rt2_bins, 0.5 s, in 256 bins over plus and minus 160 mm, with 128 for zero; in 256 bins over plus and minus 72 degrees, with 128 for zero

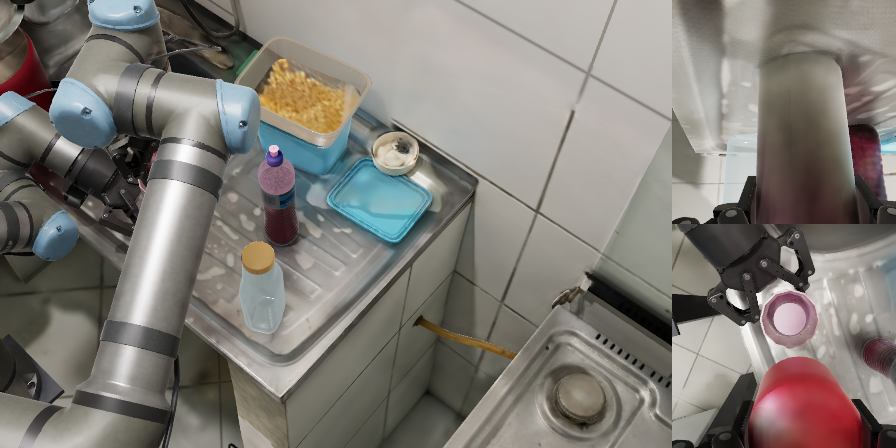R 361 101 381, 0 0 -100, 96 -26 0, 64. L 372 154 188, 30 -82 -50, 94 34 1, 60. Camera -10 -562 1355, 40 36 -84, 67 -74 0

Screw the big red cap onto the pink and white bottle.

0 133 158 111 128 128 128 186 128 128 128 128 128 128 196
